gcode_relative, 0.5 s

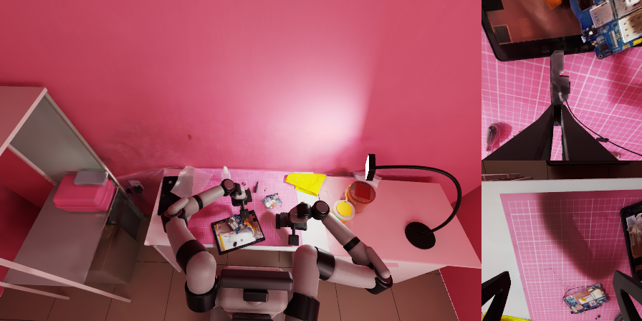R 310 -174 139, 2 2 -100, 1 100 2, 89. L 459 51 57, 9 0 -100, -22 98 -2, 7. Camera -114 31 1275, 57 2 -82, 4 -100 0

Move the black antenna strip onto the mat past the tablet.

T2 G91 G1 X50.7 Y60.2 Z-13.5 A-0.5 B4.1 C28.5 S2.1
